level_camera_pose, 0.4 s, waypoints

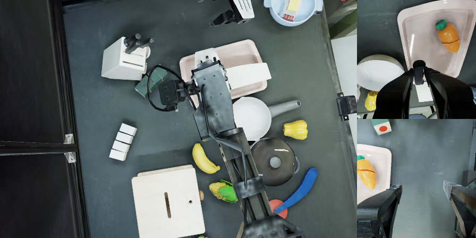R 70 670 334, -59 79 -17, -34 -6 94, 60. L 95 677 141, 17 98 11, -22 -7 97, 14. Camera 776, 0 99 10, 100 0 0
R517668334441579483466494594060 L524669285517598511478493597014

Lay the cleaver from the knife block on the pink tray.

L522674285524597507475499597000
